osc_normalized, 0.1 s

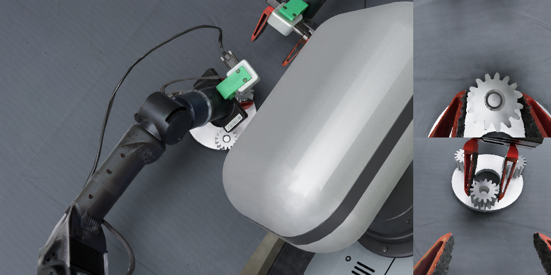R 269 -225 88, 8 79 -61, 99 -11 0, 63. L 274 -134 36, -24 -63 -74, -94 33 1, 42. Camera 170 125 958, 11 -16 -98, -82 -57 0

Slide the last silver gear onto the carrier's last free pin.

[0.000, 0.000, 0.000, 0.000, 0.000, 0.000, -0.53, -0.002, 0.000, -0.015, 0.000, 0.000, 0.000, 1.00]
